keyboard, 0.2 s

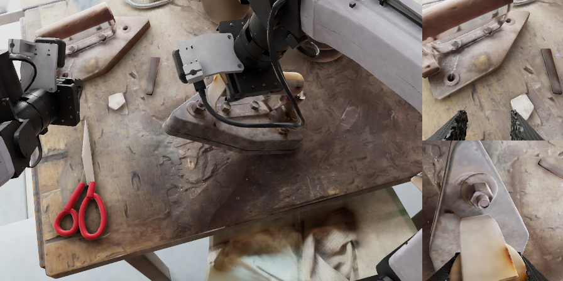R -14 537 350, -37 92 10, -27 -21 94, 39. L -287 608 408, 10 62 78, 99 0 -13, 36. Camera 715, -7 90 44, 100 8 0

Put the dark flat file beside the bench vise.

R> a10 f7 s6 i2 e1 l5 x39 L> a23 r7 s10 k1 e1 x1
